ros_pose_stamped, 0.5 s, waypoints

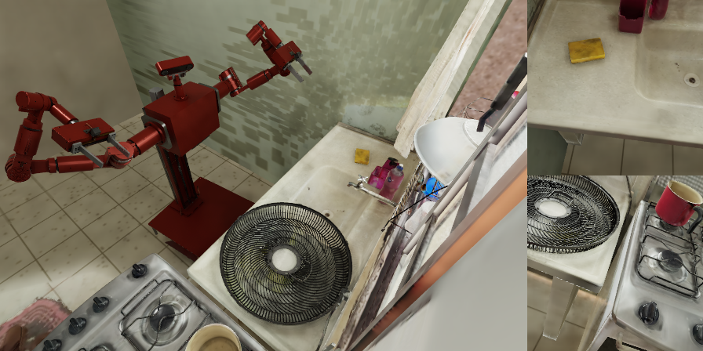R 229 -480 409, 93 -2 -38, 11 -94 33, 94. L 513 383 422, 80 -1 -60, 1 -100 2, 94. Base. Head -26 29. Camera 1004 -788 997, -37 60 -71, 85 53 0
right_pose: {position: {x: 0.2290, y: -0.4798, z: 0.4085}, orientation: {x: 0.817, y: 0.140, z: 0.549, w: 0.105}}
right_gripper: {position: 0.0940}
left_pose: {position: {x: 0.5127, y: 0.3834, z: 0.4223}, orientation: {x: 0.894, y: 0.009, z: 0.448, w: 0.009}}
left_gripper: {position: 0.0940}
base: {forward: 0.0000, left: 0.0000, turn_left: 0.000}
head: {pan: -0.453, tilt: 0.505}

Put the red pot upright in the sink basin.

right_pose: {position: {x: 0.2290, y: -0.4797, z: 0.4086}, orientation: {x: 0.817, y: 0.140, z: 0.550, w: 0.105}}
left_pose: {position: {x: 0.5127, y: 0.3834, z: 0.4222}, orientation: {x: 0.894, y: 0.009, z: 0.448, w: 0.009}}
base: {forward: 0.0248, left: -0.0028, turn_left: 0.012}
head: {pan: -0.452, tilt: 0.503}
